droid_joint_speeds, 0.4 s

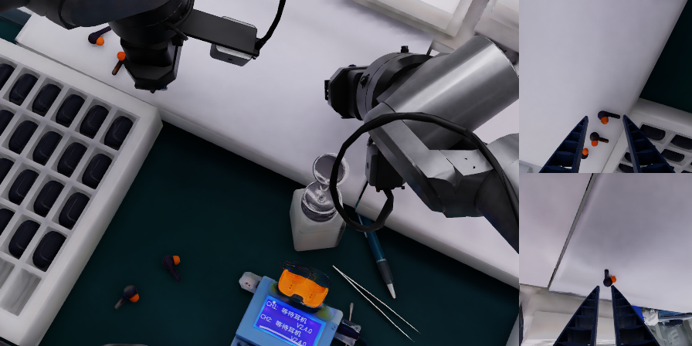R joints -83 -24 90 -55 107 -37 -58, 555 34 82, 43 29 -86, -51 86 3, 15. L joints -68 53 -68 -73 -103 -72 -54, 462 261 87, 9 2 -100, -95 -31 -9, 44. Camera 146 -20 861, 29 14 -95, 43 -90 0

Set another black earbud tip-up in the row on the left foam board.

[-0.03, -0.38, 0.01, -0.48, 0.08, -0.03, 0.14, 0.68, 0.35, -0.02, 0.33, -0.17, 0.09, 0.88, -0.21, 0.56]
